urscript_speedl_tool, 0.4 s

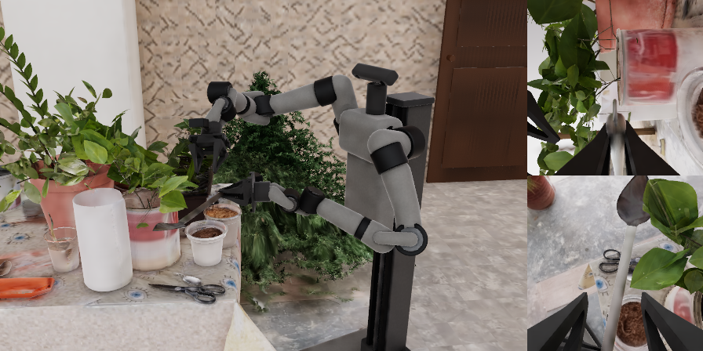R -153 471 1337, -8 69 -71, -97 12 23, 47. L -115 562 1396, -100 6 8, 6 100 0, 11. Base. Camera 764, 0 34 94, 100 0 0

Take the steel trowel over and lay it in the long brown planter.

speedl(in_tool([0.015, -0.011, 0.021, 0.00, 0.00, 0.00]), a=5) # right
rq_move(119) # right
speedl(in_tool([0.016, -0.016, 0.003, 0.16, -0.29, 0.32]), a=5) # left
rq_move(255) # left
set_base([0.000, 0.000, 0.000])
